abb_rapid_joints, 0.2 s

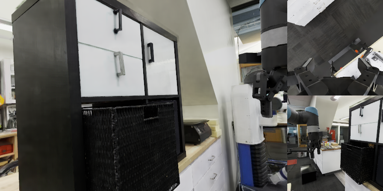R joints -203 -118 116 -92 -91 17, 338 -4 318, 6 -4 -100, -65 -76 -1, 85. Camera 376 524 370, 56 -83 4, -83 -56 -7
MoveAbsJ [-203.2,-117.5,116.1,-92.5,-91.1,17.3], vmax, fine, tool0;
g_MoveTo 84.9;

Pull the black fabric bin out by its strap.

MoveAbsJ [-207.3,-119.0,121.7,-117.7,-89.9,8.4], vmax, fine, tool0;
